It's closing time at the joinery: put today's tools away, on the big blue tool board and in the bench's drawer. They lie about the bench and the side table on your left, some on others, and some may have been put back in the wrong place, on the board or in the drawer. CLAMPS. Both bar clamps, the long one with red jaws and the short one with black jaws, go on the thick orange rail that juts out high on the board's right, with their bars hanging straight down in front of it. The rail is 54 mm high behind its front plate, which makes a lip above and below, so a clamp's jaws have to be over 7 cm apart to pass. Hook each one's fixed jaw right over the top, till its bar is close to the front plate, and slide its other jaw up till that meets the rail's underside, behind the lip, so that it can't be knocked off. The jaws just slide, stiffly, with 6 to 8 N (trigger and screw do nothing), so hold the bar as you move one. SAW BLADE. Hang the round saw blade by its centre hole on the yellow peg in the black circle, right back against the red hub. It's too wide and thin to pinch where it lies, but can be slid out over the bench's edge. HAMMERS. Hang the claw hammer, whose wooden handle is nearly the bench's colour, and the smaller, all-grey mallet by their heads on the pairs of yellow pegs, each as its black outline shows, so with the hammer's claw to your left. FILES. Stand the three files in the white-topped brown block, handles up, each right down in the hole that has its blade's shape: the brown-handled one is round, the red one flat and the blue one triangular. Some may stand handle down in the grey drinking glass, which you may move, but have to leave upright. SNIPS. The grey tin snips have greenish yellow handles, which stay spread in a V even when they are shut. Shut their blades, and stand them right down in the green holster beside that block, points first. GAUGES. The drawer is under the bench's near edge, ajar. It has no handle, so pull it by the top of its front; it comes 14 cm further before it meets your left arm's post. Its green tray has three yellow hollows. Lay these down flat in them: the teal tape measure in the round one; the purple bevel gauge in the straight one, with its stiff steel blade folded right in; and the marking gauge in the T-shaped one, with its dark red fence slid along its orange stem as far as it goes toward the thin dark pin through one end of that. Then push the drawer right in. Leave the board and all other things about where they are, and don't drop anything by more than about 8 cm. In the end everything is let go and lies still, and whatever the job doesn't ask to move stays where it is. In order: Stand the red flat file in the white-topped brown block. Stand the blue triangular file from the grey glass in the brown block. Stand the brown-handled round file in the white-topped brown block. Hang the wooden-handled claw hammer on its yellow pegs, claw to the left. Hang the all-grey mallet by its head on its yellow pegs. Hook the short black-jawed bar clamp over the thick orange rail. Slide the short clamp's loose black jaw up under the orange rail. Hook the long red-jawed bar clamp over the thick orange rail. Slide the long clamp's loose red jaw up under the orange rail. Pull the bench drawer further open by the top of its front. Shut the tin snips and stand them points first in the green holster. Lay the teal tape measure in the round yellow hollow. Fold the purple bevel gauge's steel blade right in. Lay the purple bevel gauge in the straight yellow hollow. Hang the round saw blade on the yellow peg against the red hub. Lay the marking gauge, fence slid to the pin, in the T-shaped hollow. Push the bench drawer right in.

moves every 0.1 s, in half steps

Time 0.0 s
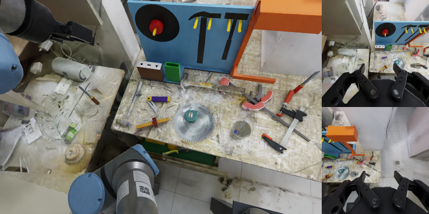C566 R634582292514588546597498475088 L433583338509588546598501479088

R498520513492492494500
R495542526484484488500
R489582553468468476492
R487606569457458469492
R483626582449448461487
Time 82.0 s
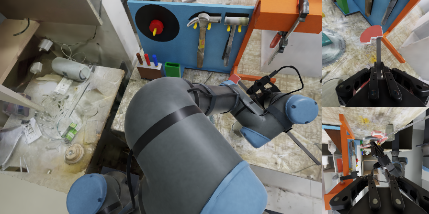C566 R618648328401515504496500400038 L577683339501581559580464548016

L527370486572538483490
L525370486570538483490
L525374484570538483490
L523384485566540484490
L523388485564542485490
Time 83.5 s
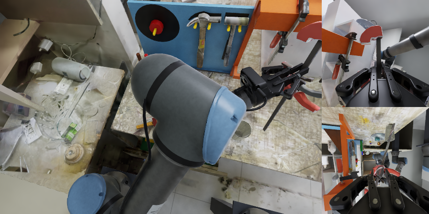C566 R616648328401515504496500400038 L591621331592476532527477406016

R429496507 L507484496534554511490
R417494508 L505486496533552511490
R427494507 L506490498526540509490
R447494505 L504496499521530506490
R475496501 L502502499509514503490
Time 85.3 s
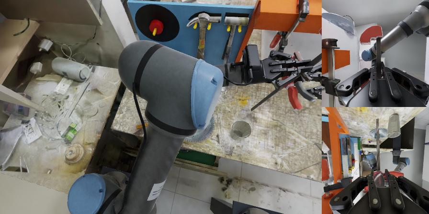C566 R597648330401515501499500400038 L592618330598479494493499400016

R436522503502488501500
R440518501502492501500
R452512500
R464506498
R468504499
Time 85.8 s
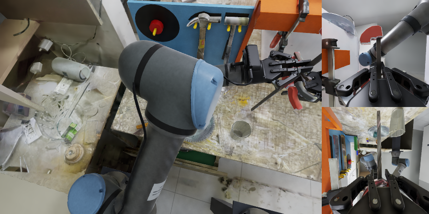C566 R586651330401515497503502400038 L592618330598479494493499400016

R483502499500500500463
R493502498500500500463
R499502498500500500463
R499502498500500500478
R500502500500500500486
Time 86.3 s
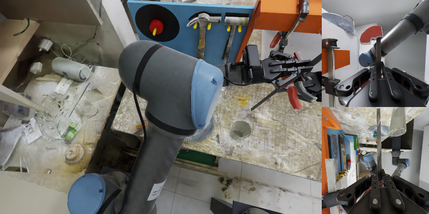C566 R584651330401515497503502400015 L592618330598479494493499400016

R500502500500500500486
R499502498500500500486
R499502498
L500500500500500500520
R502500499 L501498502500500500520
L501498502500500500520
L500498500500500500508
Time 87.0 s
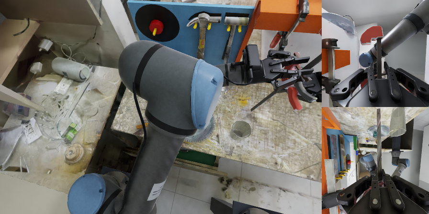C566 R584652329401515497503502400015 L592618330598479494493499400036

hold
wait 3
L477504501
L455510503
L432492510498490513490
L429472513494480527490
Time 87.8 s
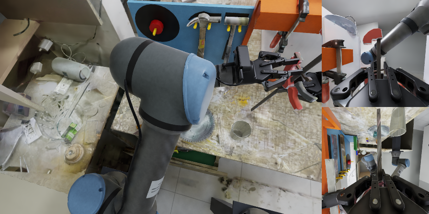C566 R584652330401515497503502400015 L584617331599484497497498400029

R513506515498508494490 L448440514491470540478
R527510527497518490490 L473428514489466545487
R545516545495532483490 L483418513490464549480
R555516550496540480490 L479418513490464549492
R547512544497534482490 L467414516490466549489
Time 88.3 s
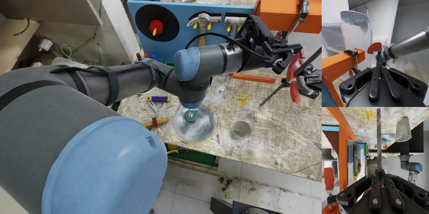C566 R592655338405526516483500401015 L577601334595521524526493404003

R535506531497526489490 L459412517488464552500
R515502514498512494490 L451412519488466550500
R506500507 L449414517489466547500
L459434517492474536500
L469452509495482526500
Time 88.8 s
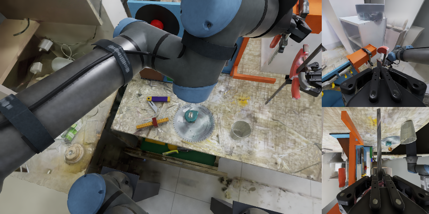C566 R596656341407530523475500403015 L567583338573555542551499414000

L487480506497492511500
L494490502
hold
hold
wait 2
R503500518 L521502515500498500500
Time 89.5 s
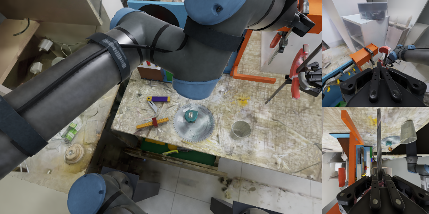C566 R596656341407530523475500403015 L566581338570557543553500415000

R508500535 L540502530
R513500557 L581502555500494500500
R515502564 L605504571500492500500
R517504570498502501490 L627506583500490500500
R517504570 L626508585500492500500
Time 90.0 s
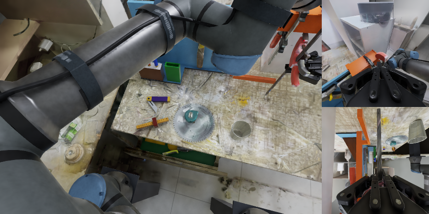C566 R599655354408530524475500403015 L586581353567557547557500418000

R513508559 L615510576500492500500
R511510551 L599510566500494500500
R506516527 L567520542
R504518513 L544528529
R500514500 L521532513
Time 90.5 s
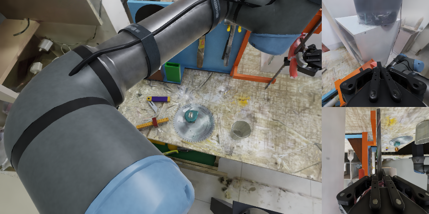C566 R600657362408530524475500403015 L603585364566557549560500420000

R500510500 L515526508
R500504500 L507520502
R500504500 L504518501
R500504500 L502510499
R500504500 L502506499
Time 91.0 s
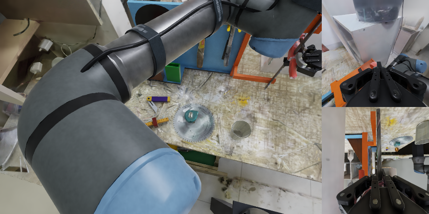C566 R600658362408529524474500403015 L605588365566557549560500420000

R502504499 L502504499
R501504498
R499504498
R499504498
R499504498
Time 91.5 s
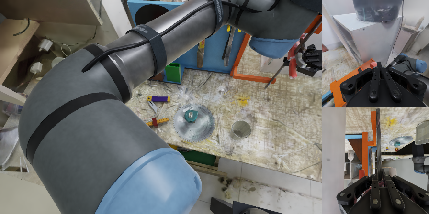C566 R600658362408529524474500403015 L605588365566557549560500420000

R499504498
R499504498
R499504498
R499504498
R499504498
R499504498
R499504498500502500514
R499504498500502500511
R501494496500500500511
R500500500
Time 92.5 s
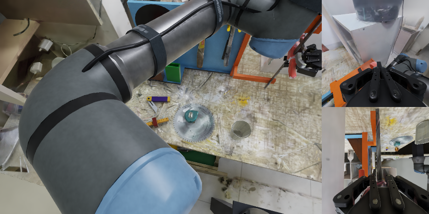C566 R600658362408529524474499403026 L605588365566557549560500420000

hold
hold
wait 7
R500492500
R500484500
R500476500
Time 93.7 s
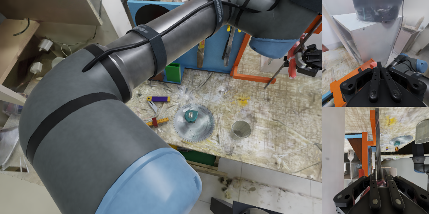C566 R600657362408529524474499403026 L605588365566557549560500420000

R501472502
R501464502
R501454502
R502452501
R502458501
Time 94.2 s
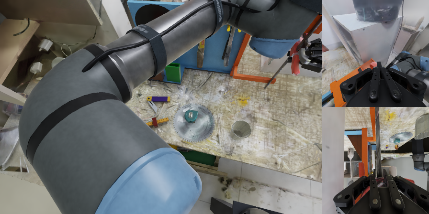C566 R600649362408529524474499403026 L605588365566557549560500420000

R501470502
R501474502
R501476502
R503474503
R503476503
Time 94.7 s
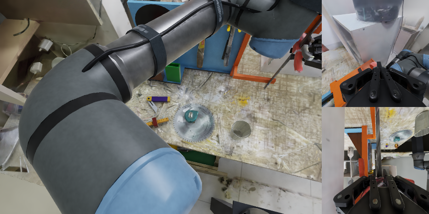C566 R600645362408529524474499403026 L605588365566557549560500420000

R501476502
R501482502
R501486502
R501488504
R501488504
R501488504
R501488504
R501488504
R501488504
R501488504
R501488504
R501488504
R501488504
R501488504
R501500504 L500492500
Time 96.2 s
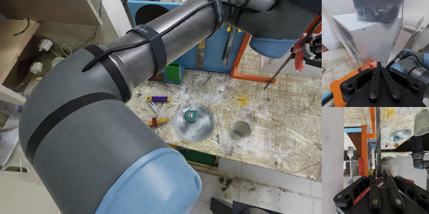C566 R600644362408530524474498403026 L605588365566557549560500420000

R501512504 L500484500
R521510500 L490468486500498500500
R539510490 L480454475
R569506479498500501509 L444488454508492500514
R580506474498500501509 L416532444512488498505
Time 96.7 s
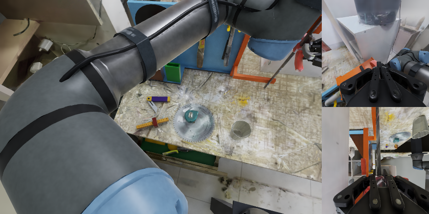C566 R608645360408529525474499403030 L599586360564556552562502422007

R577506471500500500529 L394568434516482497509
R564506468500498500521 L393570436516482497500
R555508467500498500540 L395576436516482497511
R555506467500500500528 L396576437516484499505
R546508472500500500532 L401582434513486500510
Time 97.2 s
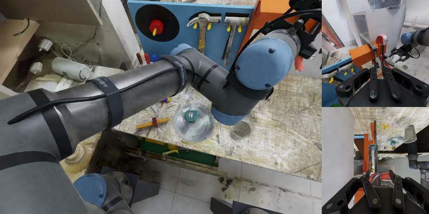C566 R622645353407529525474500403069 L575604345556549567572510432016

R537506478500500500525 L405586433510490505505
R521506487498500499513 L414590428503494510509
R508504493 L419594424502496514500
R501504498 L426598422497500518508
L430602421496502520500
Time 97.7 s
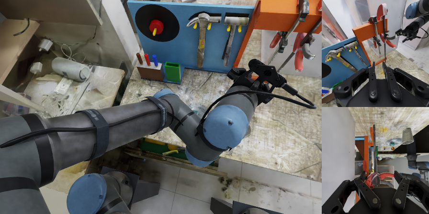C566 R626646351408530525474499403088 L555627328548554569573518434028

L436602419492504521508
L439604416490506524500
L446606416487508527506
L447608416483510528500
L451610414482510530506
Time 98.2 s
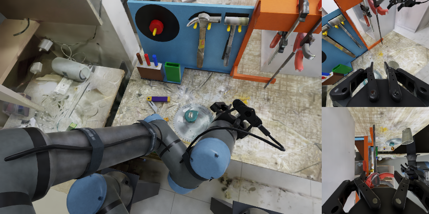C566 R626646351408530524474499403088 L542652308539570560565526428036

L451614414482512530500
L455614413483512532506
L453614414480514531500
L455614413480512531506
L456614415480512531500
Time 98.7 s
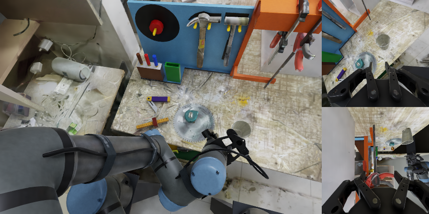C566 R626646351408530524474499403088 L531679288524586545550528418044

L455614413481512533507
L453612414481514533500
L453614414480514531506
L455616413480512531500
L455620421480514531505
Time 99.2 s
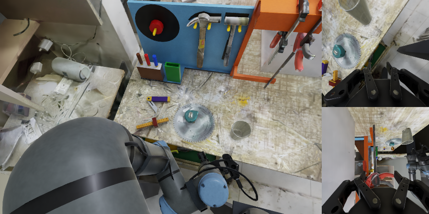C566 R626646351408530524474499403088 L520706268504596528534525409052

L459622427481518533500
L461630447480526531505
L465636460482532530500
L476640503486540523500
L487638533489548518500
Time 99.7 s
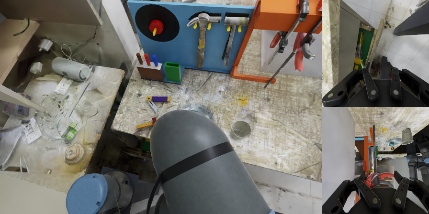C566 R626646351408530524474499403088 L512737260486598517505518402057

L495620554491546511500
L497602553492542509500
L501570544495530504500
L502550533497522503500
L503522516500510500500
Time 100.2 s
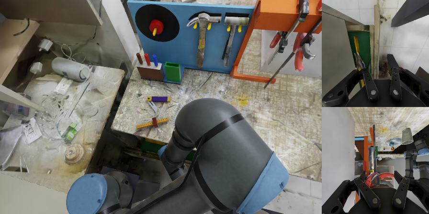C566 R626646351408530524474499403088 L512755270485598516478512403057

L502508508
hold
hold
hold
L507518510
L510538518
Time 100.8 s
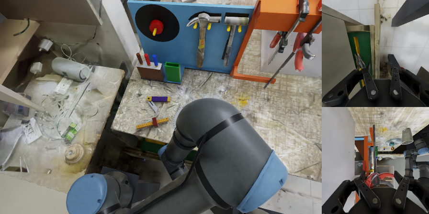C566 R626646351408530524474499403088 L512758271486598516477513403057

L514568527
L513582529
L511576522
L504562513
L501546504
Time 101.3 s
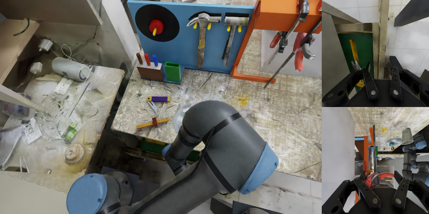C566 R626646351408530524474499403088 L514773275486598516477513403057

L501540502
L500522500
L502508501
L502500501
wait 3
L500500492
L496500480
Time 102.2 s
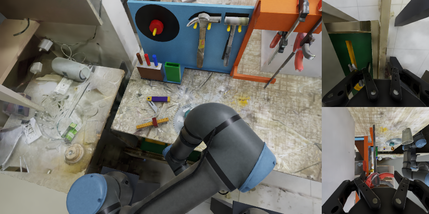C566 R626646351408530524474499403088 L514777275486598516477513403057

L490500459496500501500
L485500442494500502500
L482502426490500503500
L480502418490500503500
L480502420490500503500
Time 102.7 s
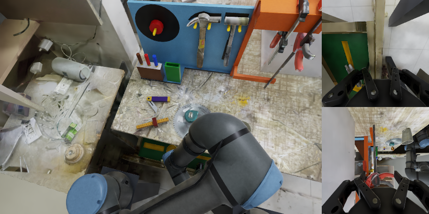C566 R626646351408530524474499403088 L511777261485598512477508403057

L480500418490500501500
L478502421490500501500
L478502421490500503500
L482502432492500502500
L485500442494500502500
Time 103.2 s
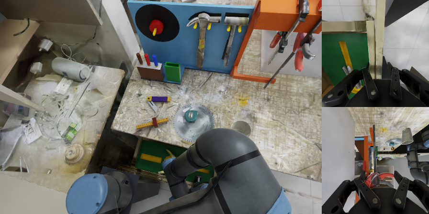C566 R626646351408530524474499403088 L507777244483598505477501403057

L491500471
L494500487
hold
hold
hold
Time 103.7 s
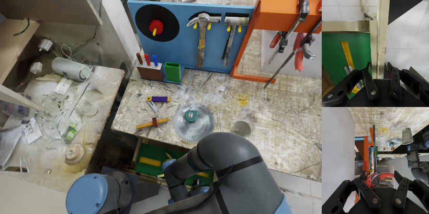C566 R626646351408530524474499403088 L507777242483599504477501403057

hold
R509502481500498500500 L501486504
R520504461499496498500 L503472510
R486522433494490487500 L499432519494496502500
R445538422487484477500 L495402525490492501500
R405548420483482470500 L480388531479480500500
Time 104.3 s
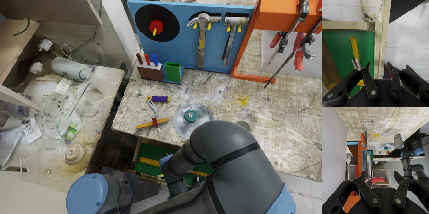C566 R621651339409539516481496402088 L506764245482598499481496402057

R395548429484484469500 L468396533471472500500
R386548434486486469500 L455404537460460498500
R384548435486488469500 L452404535457456494500
R385548436486490469500 L450408536458454492500
R383548437486490469500 L453410537462456491500
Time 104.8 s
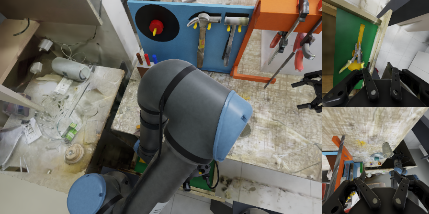C566 R596663323421562502489488401088 L495742253491593464511465407057

R384550441488490468500 L453416539466456489500
R382550441488490468500 L453420539467456489500
R383550443488490468500 L452426542471456486500
R381548446488490468500 L451430546472456483500
R382550448490490467494 L450436555475454480509
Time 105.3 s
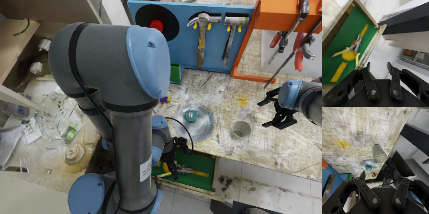C566 R569674310440579489493481402088 L484724262518581444536441427058

R382552448492492467494 L451438559477452478509
R383554445492492467493 L450442563480450475514
R385556443492492467500 L451442565484448474506
R387558442492494467500 L448444570488446472511
R390560439494496466500 L445444573489446470506
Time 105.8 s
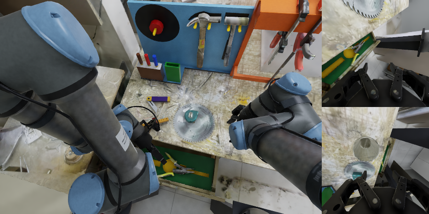C566 R542687297464591481493477403081 L472711277556564448546424455075

R393562436496496466500 L443444574493444469512
R396566433498496465500 L440444572495444468506
R400570432498498465495 L438442573497440470510
R403572429500500466495 L436440573499440469500
R406574430503500468495 L434438572501438468500
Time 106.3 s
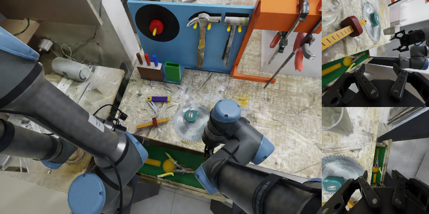C566 R519703282490597480488479403076 L459697293588544480540411478088

R406578432507500467500 L431438569501438468500
R410584437509500468500 L426436568501436468500
R413590440511500467500 L426434568501436468500
R419602453514500471500 L422432567503434468500
R426612462517500472500 L422432567502434466500
